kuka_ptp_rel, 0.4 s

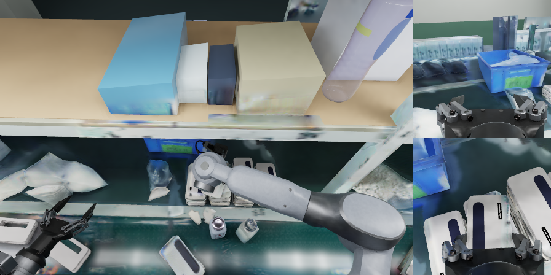R joints -151 -61 110 93 157 -3 74, 567 -92 82, 36 -12 -93, -32 -95 0, 80. L joints 101 -63 -73 -135 -39 35 21, 413 342 212, 93 -22 -29, -23 -97 0, 90. Camera 195 -60 869, 59 2 -81, 3 -100 0

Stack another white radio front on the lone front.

R: PTP_REL {A1 1.61, A2 0.35, A3 1.09, A4 2.02, A5 1.52, A6 0.09, A7 2.18}
R: GRIP(38.9)
